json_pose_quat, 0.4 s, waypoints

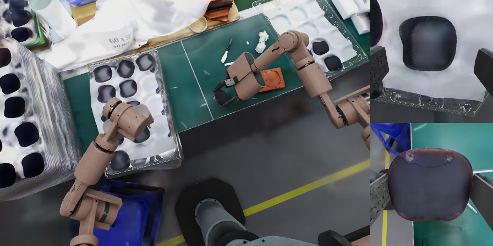R 544 -185 121, -9 59 -81, 99 -5 -15, 76. L 521 177 156, 0 -2 -100, 12 -99 2, 82. Camera 294 69 1099, 20 -7 -98, -35 -94 0
{"right": {"position": [0.544, -0.185, 0.121], "rotation": [0.260, -0.705, -0.637, -0.172], "gripper": 0.076}, "left": {"position": [0.521, 0.177, 0.156], "rotation": [0.009, 0.998, 0.058, 0.000], "gripper": 0.082}}

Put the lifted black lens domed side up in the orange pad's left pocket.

{"right": {"position": [0.575, -0.344, 0.069], "rotation": [0.037, -0.761, -0.647, -0.021], "gripper": 0.072}}
